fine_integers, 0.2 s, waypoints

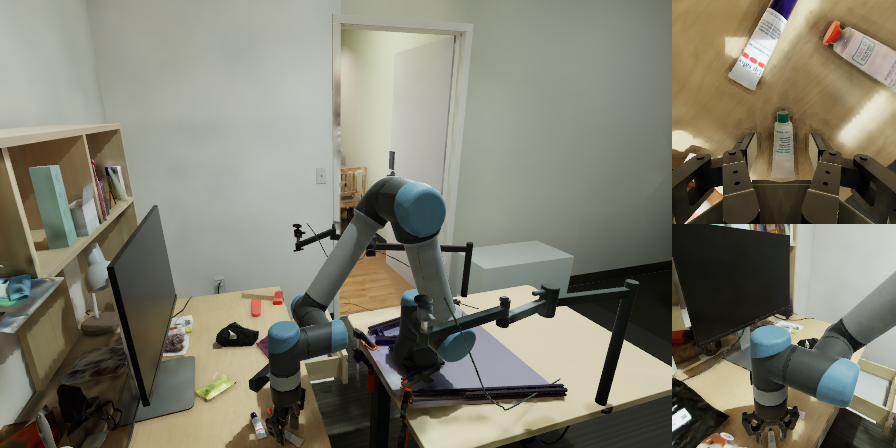R 460 177 24, 0 0 -100, -72 -69 0, 48. Camera 556 931 813, -27 -91 -30, -96 29 0
45999,17676,2444,28873,-12356,-22,4786

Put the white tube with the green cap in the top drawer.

45997,17652,2468,28869,-12346,-24,793
